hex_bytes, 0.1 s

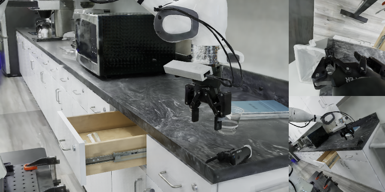R 165 313 912, 2 100 1, -59 0 81, 79. Camera 399, 0 25 97, 100 0 0

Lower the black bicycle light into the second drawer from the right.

7FF7958038038027BB042
